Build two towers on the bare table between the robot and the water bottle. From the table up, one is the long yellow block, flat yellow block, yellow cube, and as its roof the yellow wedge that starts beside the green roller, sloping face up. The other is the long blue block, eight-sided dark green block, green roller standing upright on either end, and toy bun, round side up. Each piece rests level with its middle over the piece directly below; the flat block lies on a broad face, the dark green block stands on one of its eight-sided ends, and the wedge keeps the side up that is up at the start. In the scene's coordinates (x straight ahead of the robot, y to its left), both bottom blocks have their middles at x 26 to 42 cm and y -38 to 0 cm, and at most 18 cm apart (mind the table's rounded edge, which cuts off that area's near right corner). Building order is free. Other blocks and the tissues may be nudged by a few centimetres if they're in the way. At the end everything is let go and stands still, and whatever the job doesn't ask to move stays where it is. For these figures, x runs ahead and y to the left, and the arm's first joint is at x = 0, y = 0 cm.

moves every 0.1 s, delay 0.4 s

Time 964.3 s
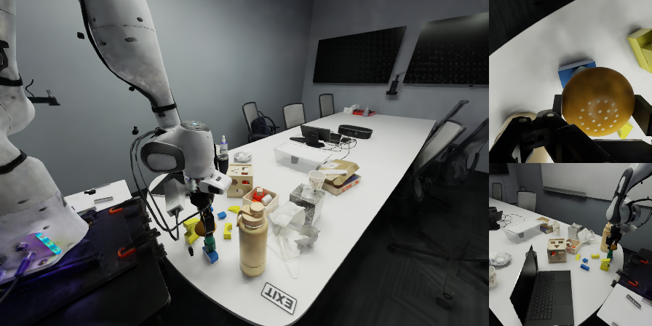C526 R469617357498600500457499590071e423452349

R503501499500500498517
R501500499500500499517
R500501499500500499517
R499501499500500499510
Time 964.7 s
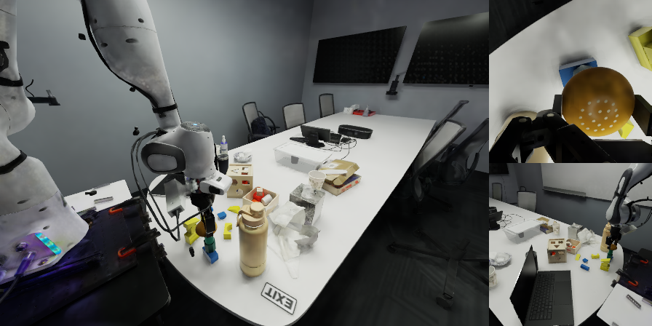C526 R470617356498600500457499590071e423453349

R499495499
R498488499
R498474500
R498461500
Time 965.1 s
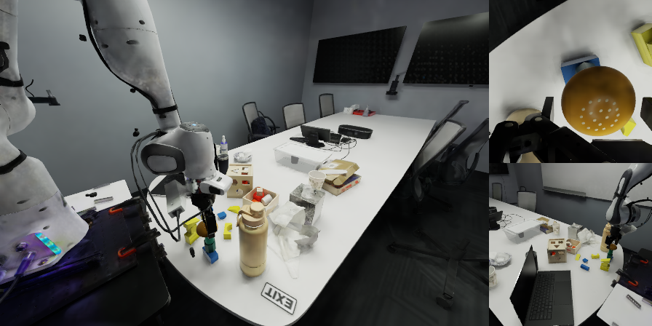C526 R471618356500600500457500590087e423453349

R496447500
R492438501
R489440502
R487445502501501503500
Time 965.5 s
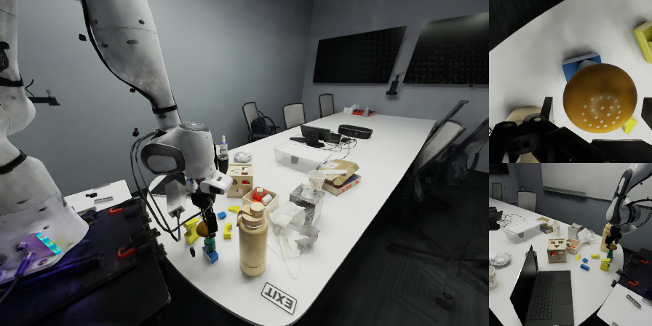C526 R472616356501600500457500590088e422452349

R485462501501502503500
R486476500500502503500
R487487499499502502500
R488493499499502502500
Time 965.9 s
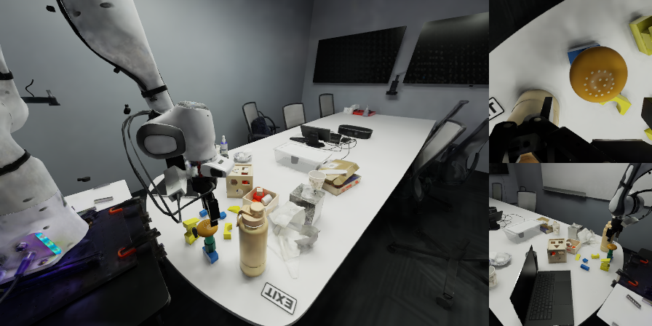C526 R474603356502600500456501590088e411444346

R490494500499502502500
R491494500
R493494500
R495494500
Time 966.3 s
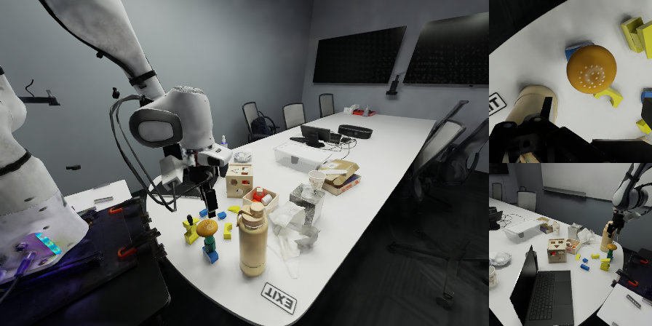C526 R473596356502600501456500590088e404440342

R497496500
R499498500
hold
hold
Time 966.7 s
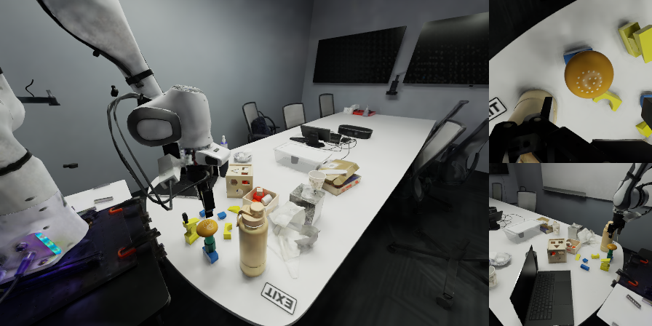C526 R471596356501600500457500590088e403440341

hold
hold
hold
hold
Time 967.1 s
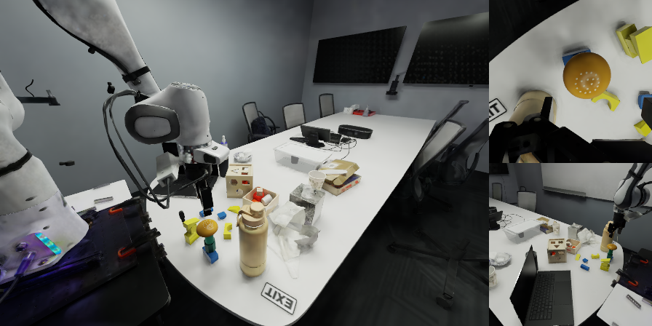C526 R470595356500600500458500591088e401439340

hold
hold
hold
hold
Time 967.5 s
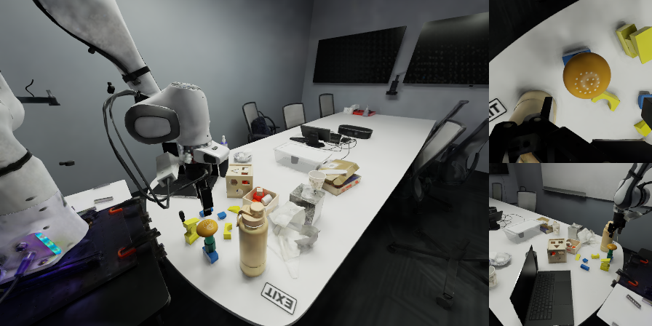C526 R470595356500600500458500591088e401439340

hold
hold
hold
hold
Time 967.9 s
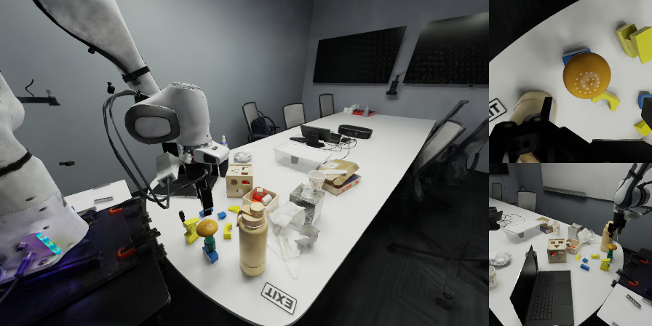C526 R470595356500600500458500591088e401439340

hold
R502500500
R502500501
hold
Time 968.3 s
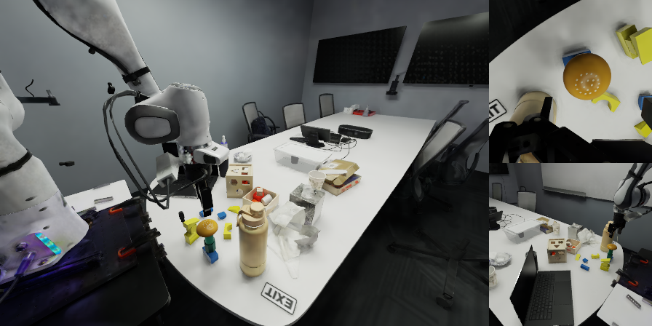C526 R470595356500600500458500591088e402439340

done
